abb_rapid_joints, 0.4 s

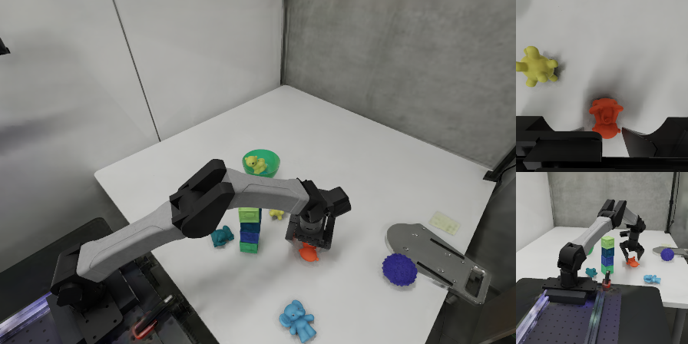R joints -27 160 132 -48 -14 -51, 492 -240 47, 33 10 -94, 43 -90 6, 74. Camera 108 -412 731, 52 51 -69, 70 -71 0
MoveAbsJ [-26.7,159.5,132.2,-48.0,-13.6,-51.1], vmax, fine, tool0;
g_MoveTo 74.0;

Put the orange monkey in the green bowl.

MoveAbsJ [-26.5,161.8,133.8,-45.5,-13.6,-50.9], vmax, fine, tool0;
